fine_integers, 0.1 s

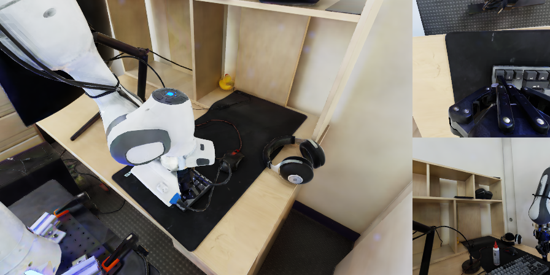R 359 -189 65, 1 0 -100, 13 99 0, 0. Camera 93 -465 622, 61 45 -65, 58 -81 -1
35851,-18873,6525,2052,31275,31,0

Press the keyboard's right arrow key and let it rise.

36311,-19128,4947,2055,31361,-26,50
